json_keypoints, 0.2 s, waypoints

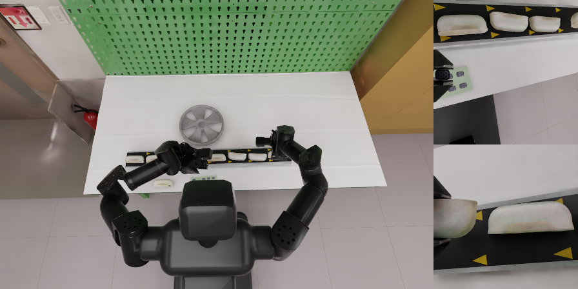R 491 -381 110, -8 -12 -99, 99 -11 -6, 38. L 389 31 202, -8 -50 -86, -99 16 0, 12. Camera -23 -20 1427, 40 -1 -92, 0 -100 1
{"right": {"points": [499.7, -366.3, 229.1, 461.7, -377.3, 112.2, 519.4, -383.8, 108.5]}, "left": {"points": [399.1, 91.1, 305.7, 373.7, 33.9, 202.1, 405.1, 28.9, 202.0]}}

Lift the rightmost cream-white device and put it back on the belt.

{"right": {"points": [506.2, -340.0, 237.3, 475.6, -334.3, 121.0, 494.4, -340.1, 117.5]}, "left": {"points": [399.4, 91.2, 305.7, 379.8, 33.1, 202.1, 399.5, 29.9, 202.0]}}
